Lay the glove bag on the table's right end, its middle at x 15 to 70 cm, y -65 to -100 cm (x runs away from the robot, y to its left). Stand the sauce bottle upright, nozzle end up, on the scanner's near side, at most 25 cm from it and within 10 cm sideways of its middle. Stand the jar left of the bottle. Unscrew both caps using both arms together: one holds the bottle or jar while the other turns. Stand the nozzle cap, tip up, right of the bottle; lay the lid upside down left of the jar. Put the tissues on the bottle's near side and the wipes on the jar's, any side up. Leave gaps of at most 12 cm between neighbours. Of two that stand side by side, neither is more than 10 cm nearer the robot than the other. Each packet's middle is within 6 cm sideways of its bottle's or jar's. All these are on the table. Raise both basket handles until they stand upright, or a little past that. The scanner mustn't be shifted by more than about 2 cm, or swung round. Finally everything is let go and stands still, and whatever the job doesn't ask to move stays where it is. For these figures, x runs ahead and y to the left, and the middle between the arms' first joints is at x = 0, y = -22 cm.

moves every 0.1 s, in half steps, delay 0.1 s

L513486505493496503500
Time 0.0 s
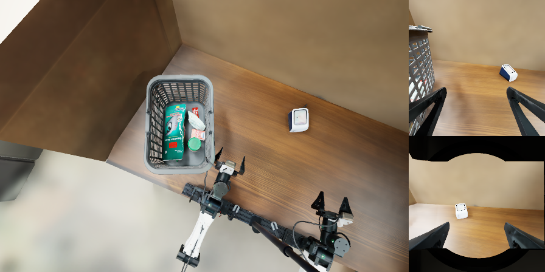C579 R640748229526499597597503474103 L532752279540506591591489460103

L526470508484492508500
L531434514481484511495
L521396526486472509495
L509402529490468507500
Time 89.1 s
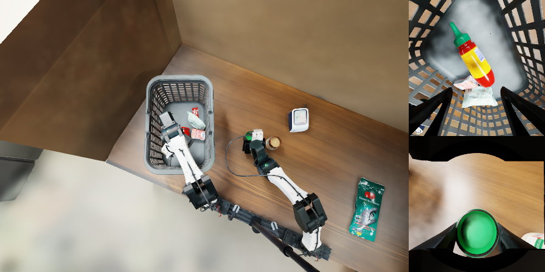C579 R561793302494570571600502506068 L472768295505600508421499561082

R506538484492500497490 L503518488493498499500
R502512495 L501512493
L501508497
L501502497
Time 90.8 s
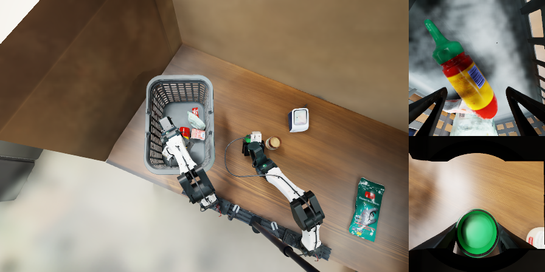C579 R562798300495573569600500507068 L469787295504600506417500556100

L498524501501500502490
L493518503502500504490
L491514504502500504495
L486510504500500504487
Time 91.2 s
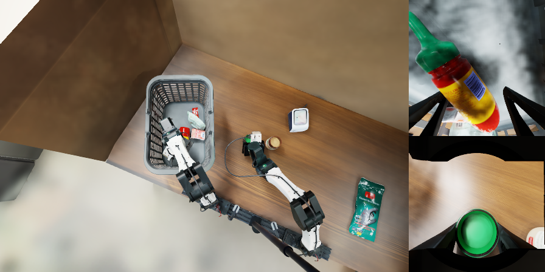C579 R562798300495573569600500506068 L468790295503600507417499556091

L482508504501498506487
L479504508503498507494
L478500506503498507500
L484500503
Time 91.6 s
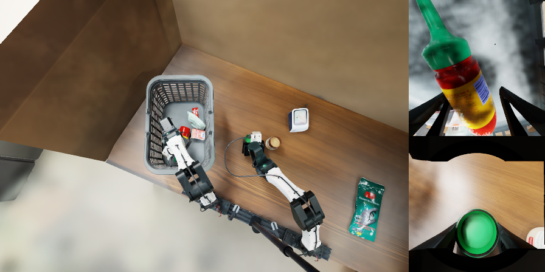C579 R562798300495573569600500506068 L466791297501600509417496555078

L489500501
L492502502499500503460
L494502501499500503460
L492500502501500502460
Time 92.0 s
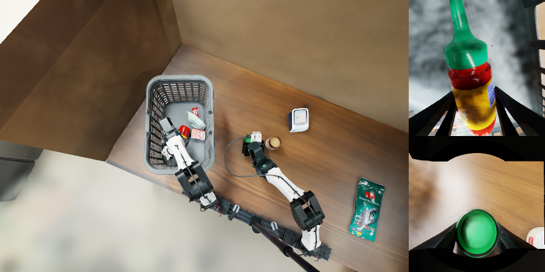C579 R562798300495573569600500506068 L466791297500600509416495555059

L494500501501500502460
L494500501501500502460
L496500500
L496500500
L496500500
L496500500
hold
L496500500
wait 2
R500500500499500498516 L499470503499502503490
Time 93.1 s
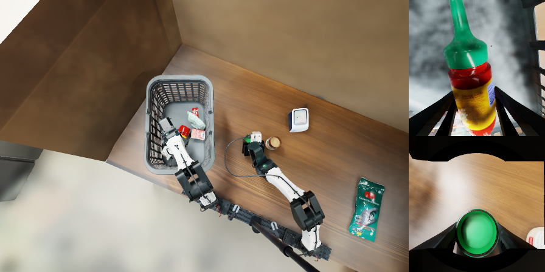C579 R562798300495573569600500506068 L466791297500600509416495555059

R500500500499500498516 L502440504
R500500500502500499514 L500438509
R502498504 L500414524511506504490
R502496504 L507392530515508504490
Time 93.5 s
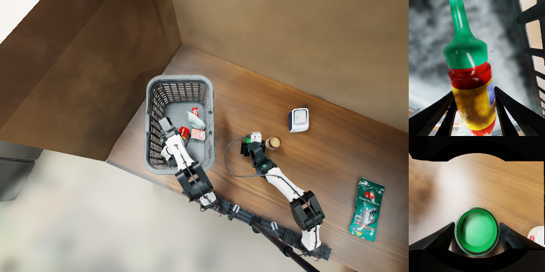C579 R562799299495574568600500507083 L465788294500600503416498555059

R501494506 L512374530516510506490
R500494504 L509386533519510507490
R500494504 L514382533525514510490
R501496502 L524380528524520513490
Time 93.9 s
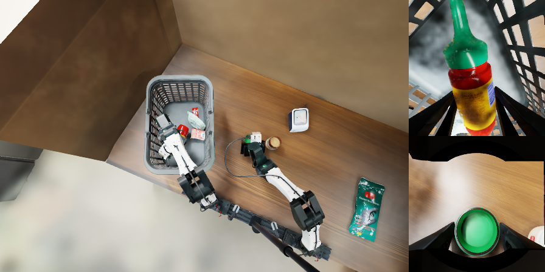C579 R562799300495573568600501507083 L465777295498600504417496555059

R501496502 L531368523526526517490
L524386526527522514490
L523386525527524516490
L526384518528526518490
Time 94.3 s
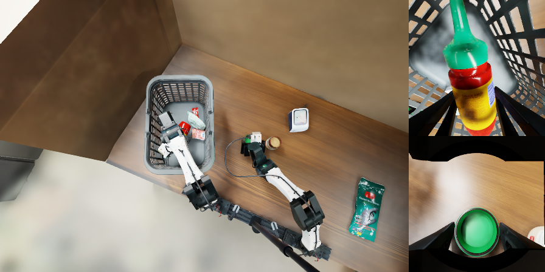C579 R562798300495573569600500506083 L466766296493599511422487562059

L531380519529528519490
L533366518534530521490
L534364515535530523490
L533374513533530522490
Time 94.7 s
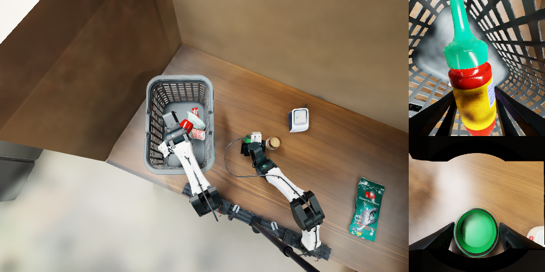C579 R562798300496573569600500506083 L469754297486597522431475568059

L537374513533530522490
L540372510533532524490
L539382508530530521490
L545378505533532524490
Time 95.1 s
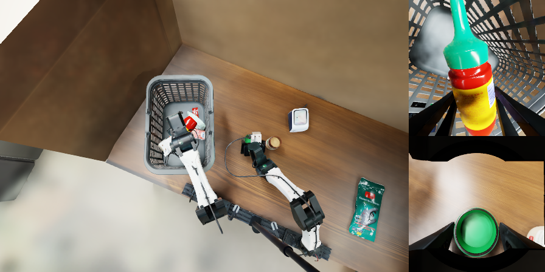C579 R562798300496573569600500506083 L472741299479592534443460572059

L548376504534534526490
L546390503530530521490
R500484496 L550386503534530526490
R499470489 L556386502533532528490
